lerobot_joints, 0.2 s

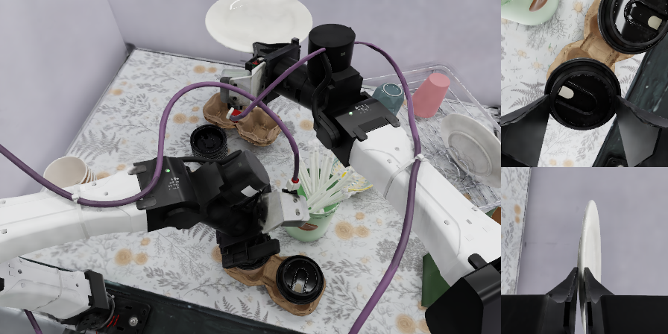R joints 38 106 98 -1 -23 -82, 440 84 350, 48 86 -16, 25 4 97, 5. L joints -54 80 66 -44 11 13, 171 28 149, 15 -53 -84, -94 -34 4, 70. Camera -31 -23 750, 51 13 -85, 24 -97 0
{"right_j1.pos": 37.8, "right_j2.pos": 106.4, "right_j3.pos": 97.9, "right_j4.pos": -1.2, "right_j5.pos": -23.1, "right_j6.pos": -81.6, "right_grip.pos": 5, "left_j1.pos": -54.3, "left_j2.pos": 80.3, "left_j3.pos": 65.9, "left_j4.pos": -44.3, "left_j5.pos": 10.8, "left_j6.pos": 12.8, "left_grip.pos": 76}

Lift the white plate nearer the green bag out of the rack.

{"right_j1.pos": 37.8, "right_j2.pos": 106.4, "right_j3.pos": 97.9, "right_j4.pos": -1.2, "right_j5.pos": -23.1, "right_j6.pos": -81.6, "right_grip.pos": 0, "left_j1.pos": -54.3, "left_j2.pos": 80.5, "left_j3.pos": 62.7, "left_j4.pos": -39.8, "left_j5.pos": 10.4, "left_j6.pos": 12.2, "left_grip.pos": 74}
